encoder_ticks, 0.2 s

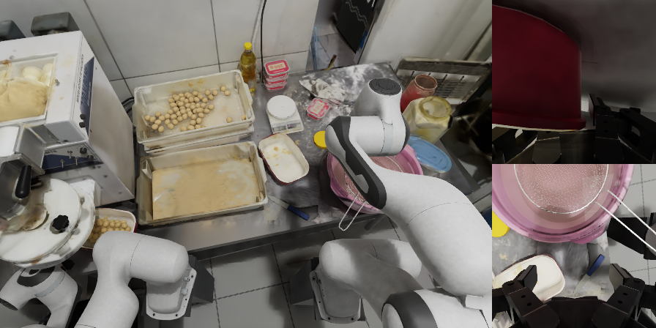R joints 1 -41 1 -153 -1 112 44, 333 -298 320, 2 -2 -100, -100 -5 -2, 85. L joints -10 -71 119 -144 8 149 -127, 173 702 49, 89 -12 -43, 3 98 -20, 30. Camera -138 8 1116, 48 2 -88, 2 -100 -1
2055,1578,2061,312,2041,3324,2549,85,1930,1243,3405,412,2139,3745,606,30

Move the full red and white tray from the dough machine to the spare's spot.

2055,1578,2061,312,2041,3324,2549,85,1930,1236,3409,418,2150,3740,626,0
